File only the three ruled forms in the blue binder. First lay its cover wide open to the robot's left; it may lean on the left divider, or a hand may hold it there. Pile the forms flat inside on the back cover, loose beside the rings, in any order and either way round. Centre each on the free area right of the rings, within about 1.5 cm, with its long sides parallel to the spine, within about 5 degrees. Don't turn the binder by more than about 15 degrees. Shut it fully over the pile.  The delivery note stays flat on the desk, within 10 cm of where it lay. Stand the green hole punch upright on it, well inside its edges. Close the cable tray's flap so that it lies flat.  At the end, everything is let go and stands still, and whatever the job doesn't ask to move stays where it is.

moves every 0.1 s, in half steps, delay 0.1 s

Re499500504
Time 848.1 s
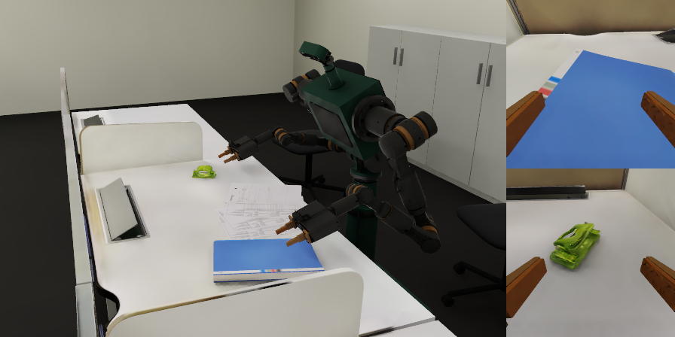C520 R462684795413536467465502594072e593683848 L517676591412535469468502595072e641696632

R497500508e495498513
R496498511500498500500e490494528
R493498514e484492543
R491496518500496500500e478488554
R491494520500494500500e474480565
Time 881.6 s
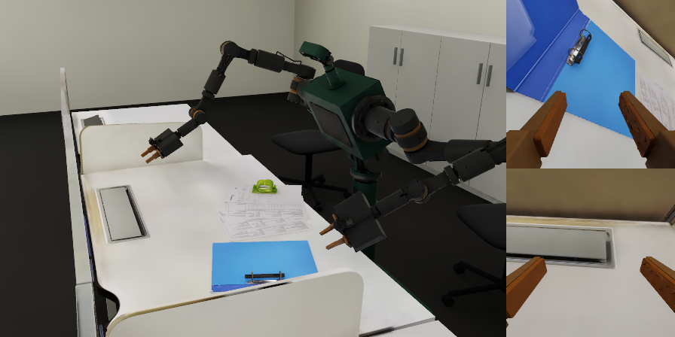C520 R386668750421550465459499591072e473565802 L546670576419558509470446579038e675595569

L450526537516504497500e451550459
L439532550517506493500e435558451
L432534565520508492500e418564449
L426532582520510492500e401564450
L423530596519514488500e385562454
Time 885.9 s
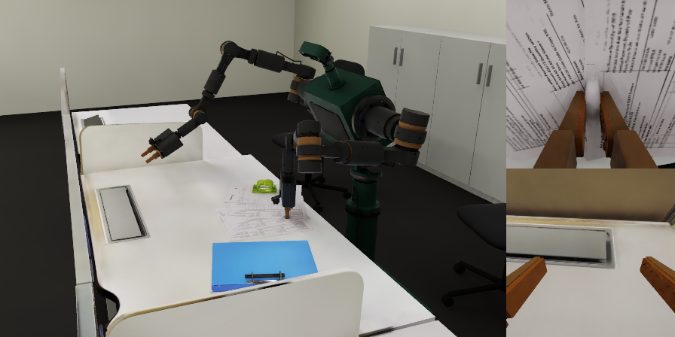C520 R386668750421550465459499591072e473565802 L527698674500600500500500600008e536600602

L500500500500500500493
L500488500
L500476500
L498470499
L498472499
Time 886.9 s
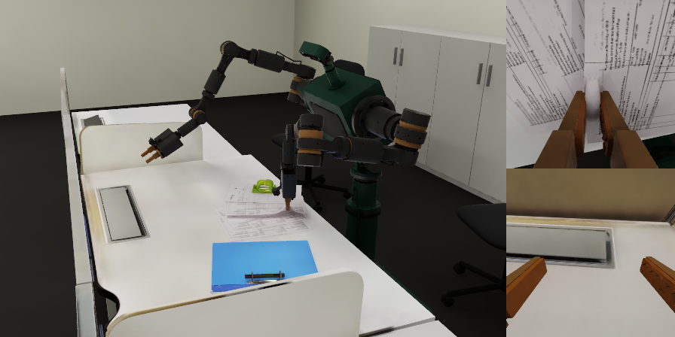C520 R386668750421550465459499591072e473565802 L527690674501600500500500600008e537595601

hold
L493500489e503498492
L479498465499500502493e513498471
L461494431499498504493e526500446
L449492399499496504493e541500421
L447490370499494504493e557500406
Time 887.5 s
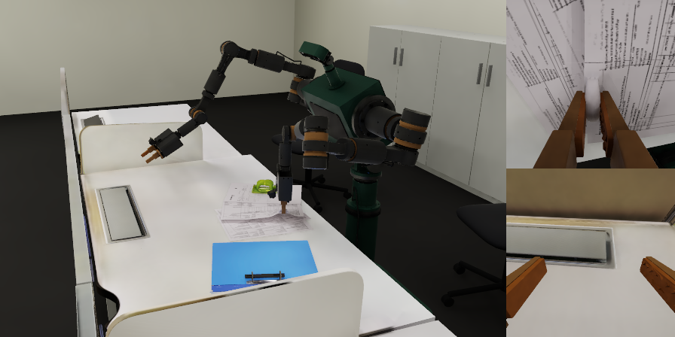C520 R386668750421550465459499591072e473565802 L521689664499600500500500600008e542595592

L453492347497494501493e573502399
L464494328497494501493e588506396
L483496317500494500493e603510397
L504500317501494498493e613514405
L521504323501492498493e617518417
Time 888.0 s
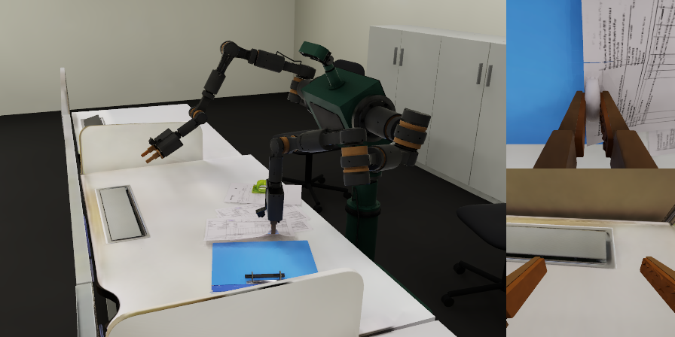C520 R386668750421550465459499591072e473565802 L512688619498600498497502600008e563597566

L536506341503494499493e614518432
L546508361503494499493e606518447
L549510388503494499493e591518460
L541510421e568514476
L524506456e538510488
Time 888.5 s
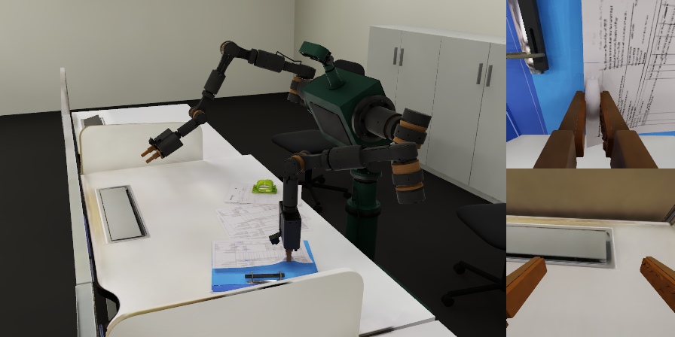C520 R386668750421550465459499591072e473565802 L523690582500600500493500600008e590601551

L510502484e514504497
hold
hold
hold
hold
L499512497501498498493
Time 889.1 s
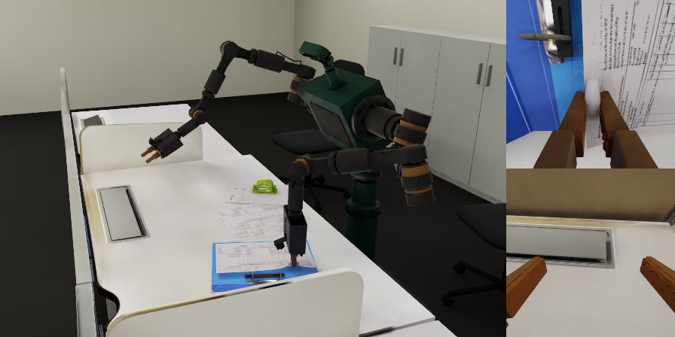C520 R386668750421550465459499591072e473565802 L525690579500600500493500600008e594602550

L497524497
L499526497
L501526498
L499524497
L501518498
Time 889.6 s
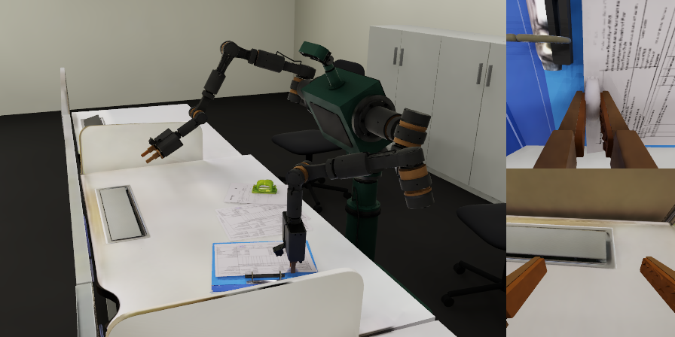C520 R386668750421550465459499591072e473565802 L524696578500600500492500600008e593604550

L500508500500500500522
L500502500500500500522
L500500500500500500515
hold
hold
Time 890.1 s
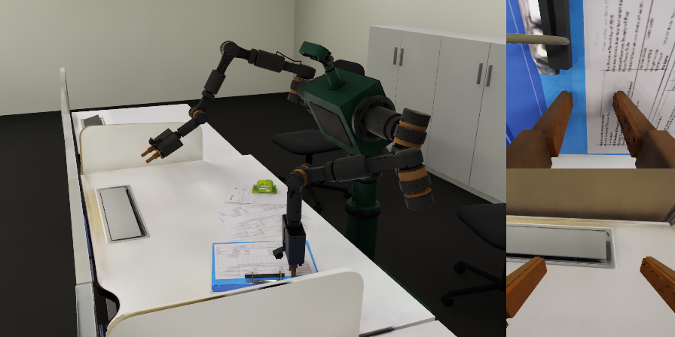C520 R386668750421550465459499591072e473565802 L524697578500600500492500600030e593604550

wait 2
L500488500
L500476500
L498472499
L498472499
L498472499
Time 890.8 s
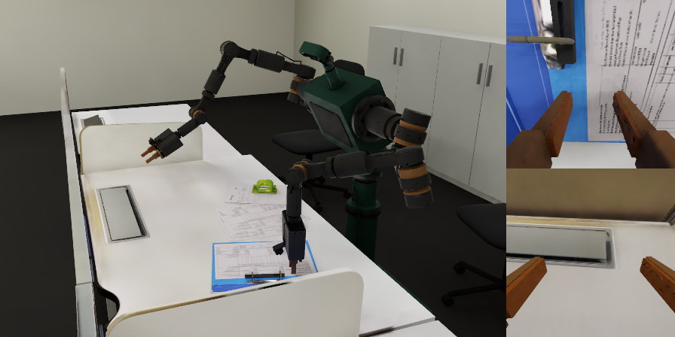C520 R386668750421550465459499591072e473565802 L524694578501600500492500600030e593603550

L500472500
L499478502
L497492501
hold
hold
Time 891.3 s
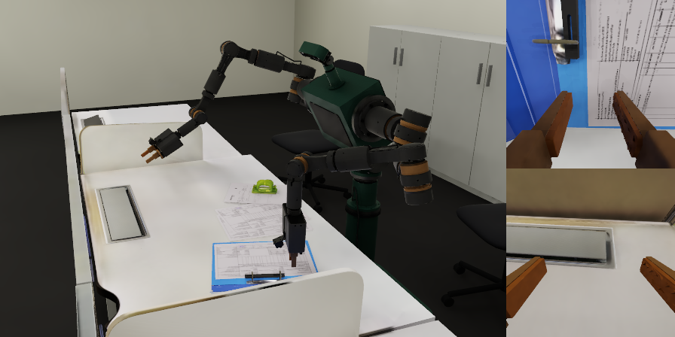C520 R386668750421550465459499591072e473565802 L524688578501600500492500600030e593601550

hold
L499500504e497500501
L492498516e488498504
L484498533500496500500e473494509
L480498550497494501500e461492514
L476498566497494501500e448490520
L475500580497494501500e440490525
L477502594497494501500e431490533
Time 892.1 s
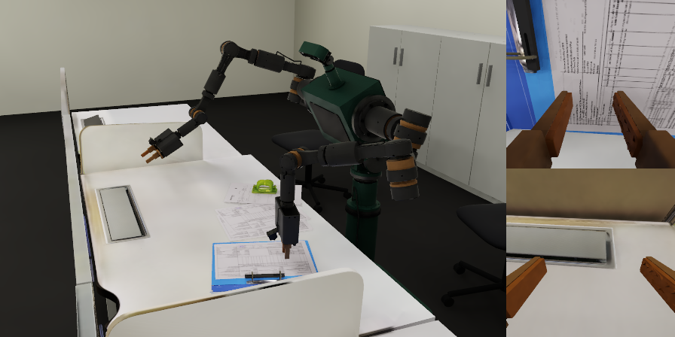C520 R386668750421550465459499591072e473565802 L519687590500600498486502599030e584599554

L482502604497492501500e427490538
L488504610497492501500e425492543
L496506618499492502500e425492549
L505508623502492501500e425494556
L512508621502492501500e428496559
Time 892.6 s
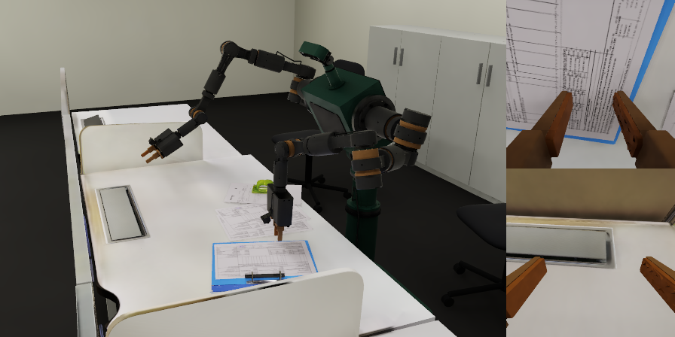C520 R386668750421550465459499591072e473565802 L516688619498600497476503597030e565596565

L521510618500492500500e430498564
L530510613501492498500e436500566
L536510606503492499500e445502563
L539510597503494499500e452502562
L540508583503494499500e458502557
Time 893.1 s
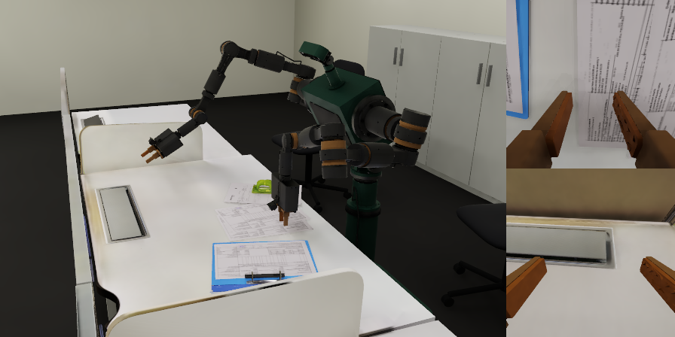C520 R386668750421550465459499591072e473565802 L523691650499600498467501594030e548596581

L537508569503496499500e467504550
L534506555501496498500e474504544
L526504539e480504533
L515502524e489502519
L505502508e496500505
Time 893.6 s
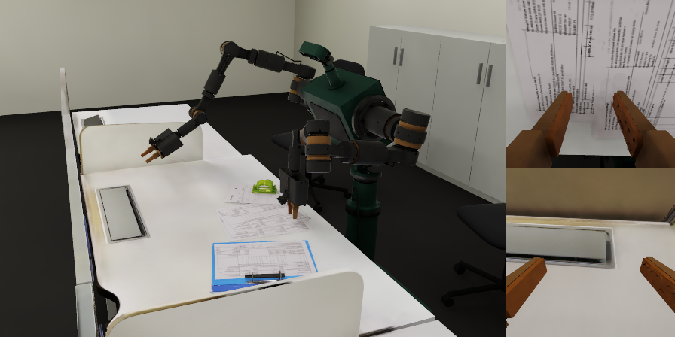C520 R386668750421550465459499591072e473565802 L531692665500600500463500593030e541597592

hold
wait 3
L499508502501498498500
L499516504
L499518502
L499518502
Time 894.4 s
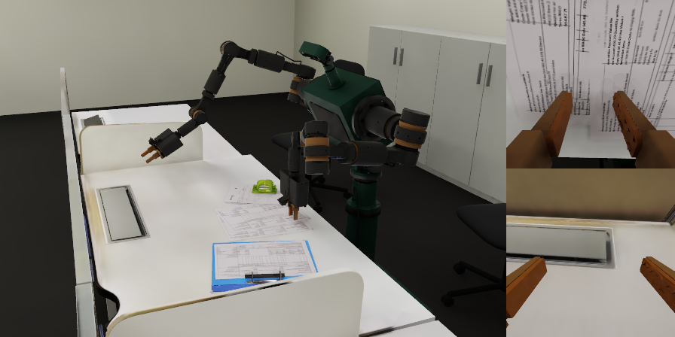C520 R386668750421550465459499591072e473565802 L532694666500600500463500593030e540598593

L499520502500498500500
L499518502
L499510502
hold
hold
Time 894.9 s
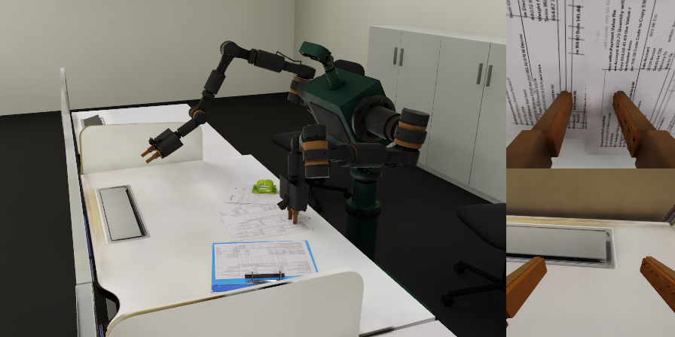C520 R386668750421550465459499591072e473565802 L531698666500600500462500593030e539601594

L500500500500498500471
L500500500500498500471
L500500500500500500480
L500500500500500500492
L500500500500500500493
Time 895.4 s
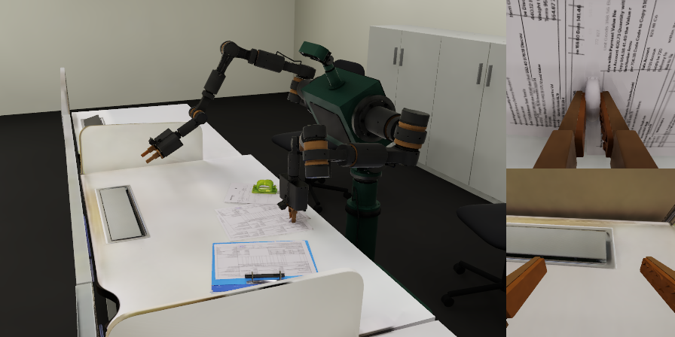C520 R386668750421550465459499591072e473565802 L531698667500600500461500592008e539601594

L500500500500500500493
L500500500500500500493
L500488500
L500476500
L500472500
L500472500
L498472499
L498476499
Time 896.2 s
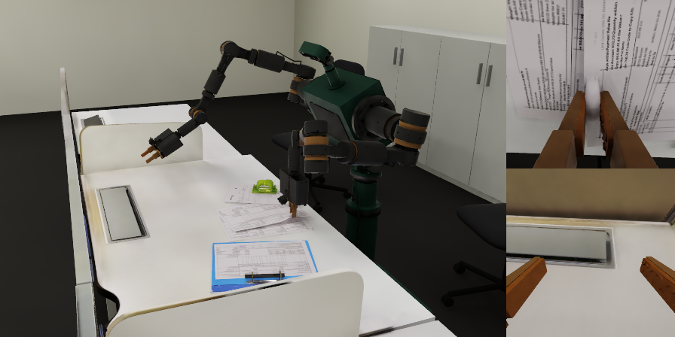C520 R386668750421550465459499591072e473565802 L532692667501600500461500592008e540597594

L500488500
hold
hold
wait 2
L497500497e501500496
L488498485e507500488
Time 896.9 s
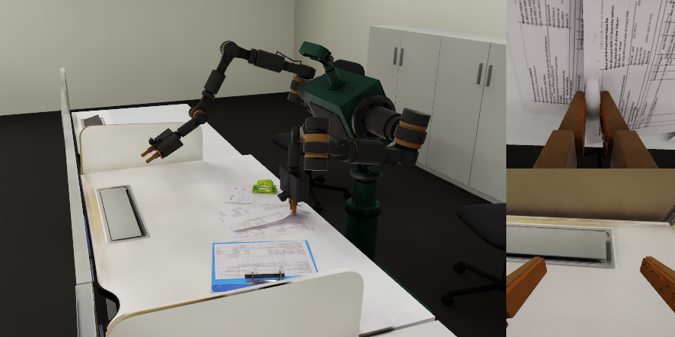C520 R386668750421550465459499591072e473565802 L531690667500600500462500592008e540596594

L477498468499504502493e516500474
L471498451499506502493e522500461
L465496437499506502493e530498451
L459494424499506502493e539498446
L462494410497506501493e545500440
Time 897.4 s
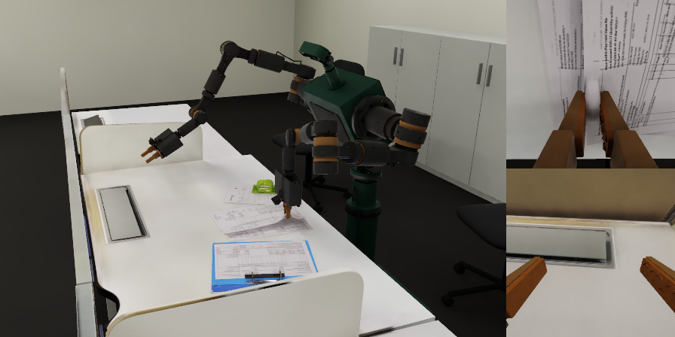C520 R386668750421550465459499591072e473565802 L524689655499600500467500594008e546596584

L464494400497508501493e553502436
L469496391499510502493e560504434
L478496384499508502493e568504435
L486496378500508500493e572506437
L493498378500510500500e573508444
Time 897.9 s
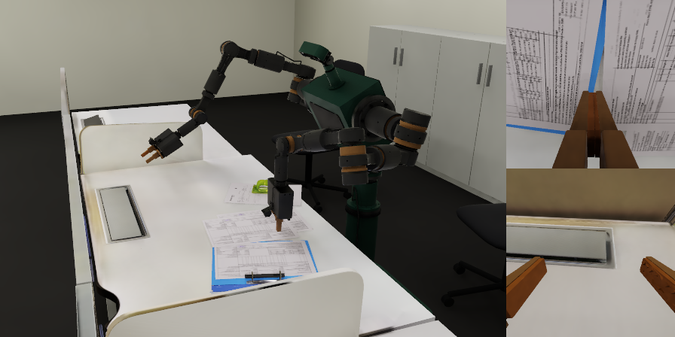C520 R386668750421550465459499591072e473565802 L516688626498600498477501597000e561596568

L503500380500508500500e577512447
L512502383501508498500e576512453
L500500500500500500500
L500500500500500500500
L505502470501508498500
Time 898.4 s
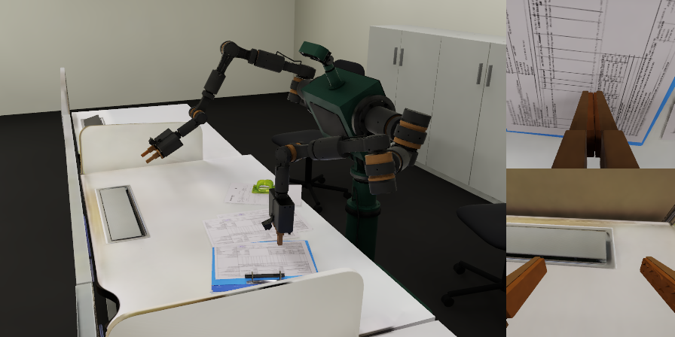C520 R386668750421550465459499591072e473565802 L517688606499600498483501599000e574598558

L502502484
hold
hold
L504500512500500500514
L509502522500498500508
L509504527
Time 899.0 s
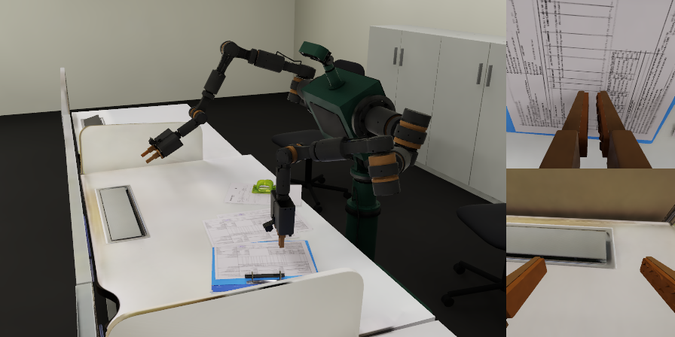C520 R386668750421550465459499591072e473565802 L518689604499600498484501599008e576598557

L509504527
L510504525500498500500
L508504524
L503502514
L505502515500498500506
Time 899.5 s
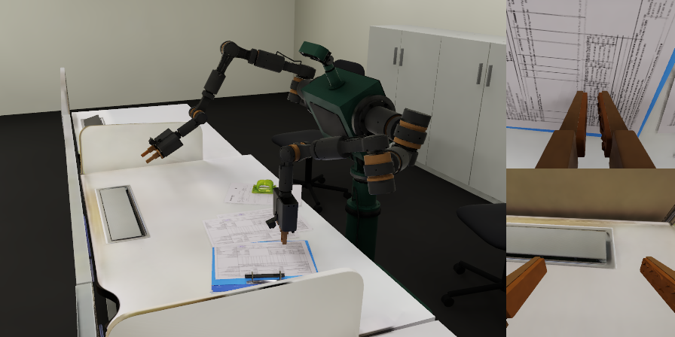C520 R386668750421550465459499591072e473565802 L520689610499600498482501598007e573598559

L508502524500498500506
L509504527
L508504524503498499500
L510504525
L509504527
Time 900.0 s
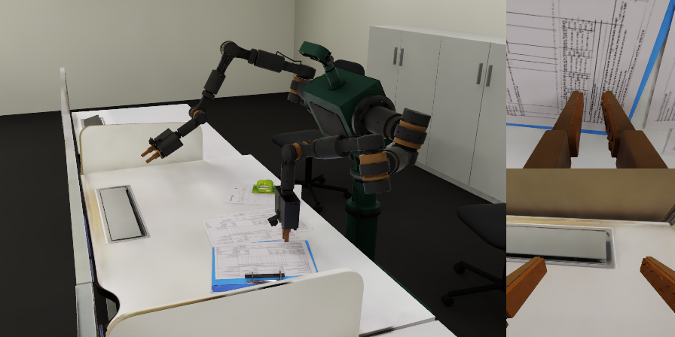C520 R386668750421550465459499591072e473565802 L522690616499600499481501598013e571598560

L509502527500498500507
L508502526500498500507
L508504526
L508504524500498500500
L509504522
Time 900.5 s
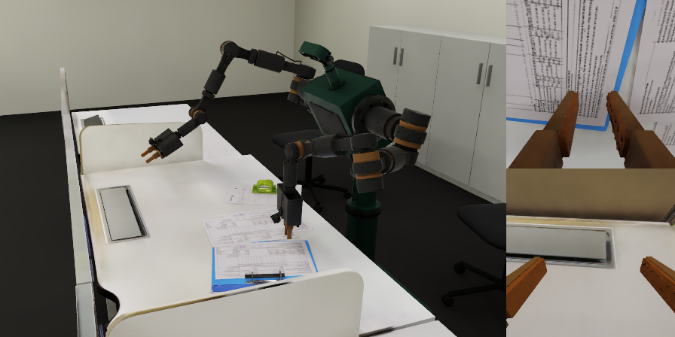C520 R386668750421550465459499591072e473565802 L524691623500600499479501598020e567598563

L508504520
L507502517500498500500
L507502517500498500506
L505502515501500498506
L504502512
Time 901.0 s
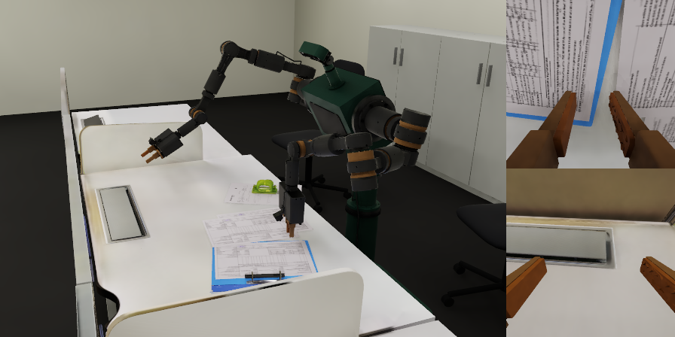C520 R386668750421550465459499591072e473565802 L526691629500600499478501597025e564598565

L504502512
L504502512500498500500
L503500510
L503500510
L503502510
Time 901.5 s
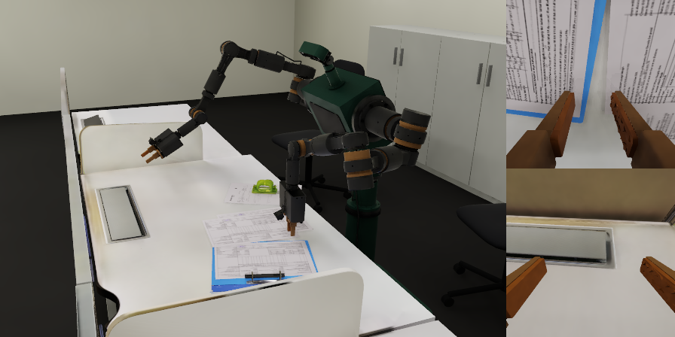C520 R386668750421550465459499591072e473565802 L527692631500600500477500597026e562598567

L504502508
L502500507
L502500507
L502502505
L502502505
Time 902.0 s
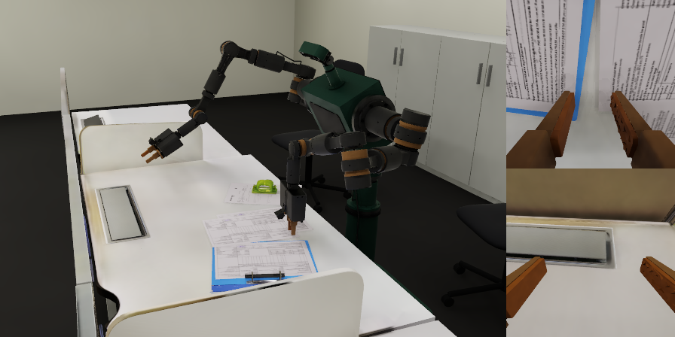C520 R386668750421550465459499591072e473565802 L528692633500600500477500597026e561598568

L502502507500498500500
L502502507
L502500507
L504500508
L504502506
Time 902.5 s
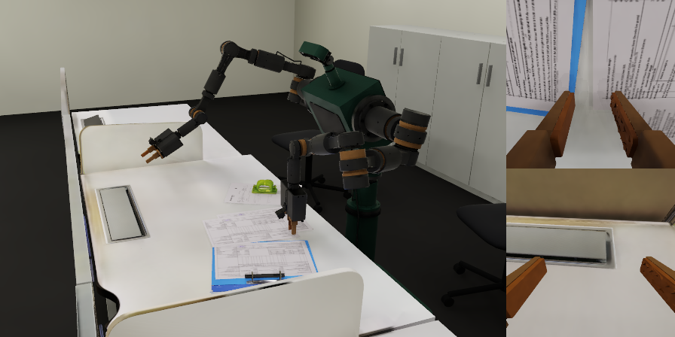C520 R386668750421550465459499591072e473565802 L528692635500600500476500597026e559599569

L502500505
hold
hold
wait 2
L496512501500498500500
L492522504500496500500
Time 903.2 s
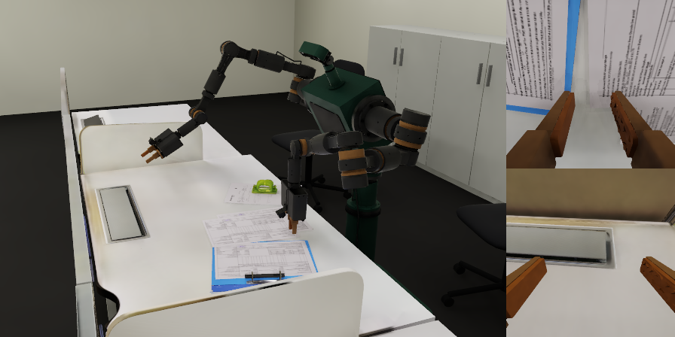C520 R386668750421550465459499591072e473565802 L529693636500600500476500597026e559599569

L492524504
L495516502
L500512500
L500516500
L502510501
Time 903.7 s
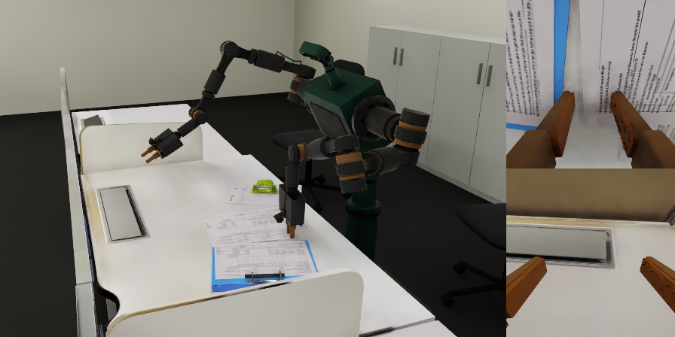C520 R386668750421550465459499591072e473565802 L527697637500600500475500597026e557602570

hold
L500500500500498500474
L500500500500498500474
L500500500500500500484
L500500500500500500493
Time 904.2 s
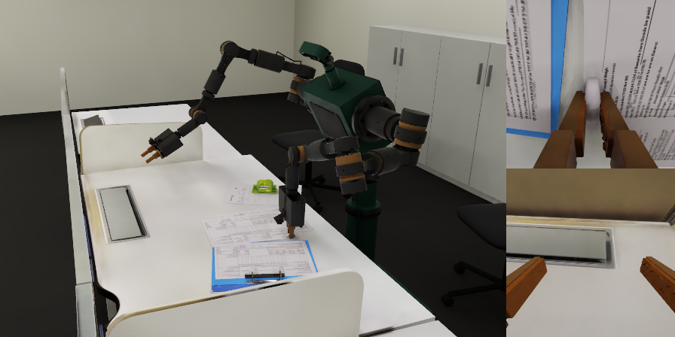C520 R386668750421550465459499591072e473565802 L527698637500600500474500596008e557602570

L500500500500500500493
L500500500500500500493
L500488500
L500476500
L498472499
L498472499
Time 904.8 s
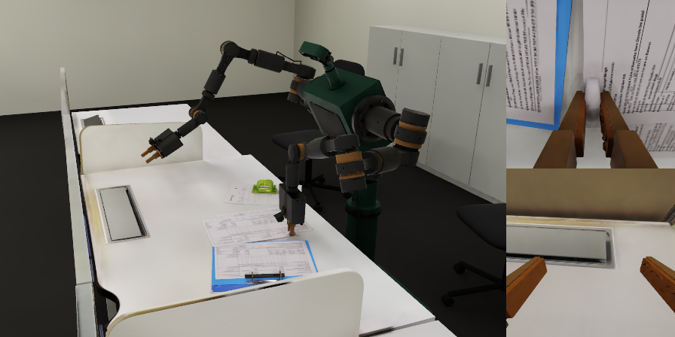C520 R386668750421550465459499591072e473565802 L528695637500600500473500596008e557601570

L498472499
L498472499
L500484500
L500496500
hold
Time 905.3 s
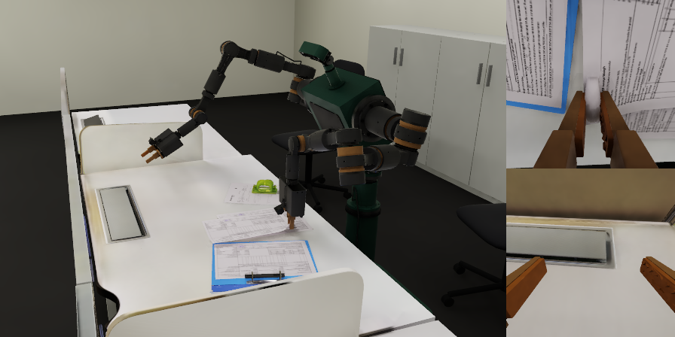C520 R386668750421550465459499591072e473565802 L527690637500600500474500597008e558597570

hold
hold
L498500493e506500494
L494498470500502500493e521502482
L487496440499506502493e540504466
L486496416499508502493e557504455
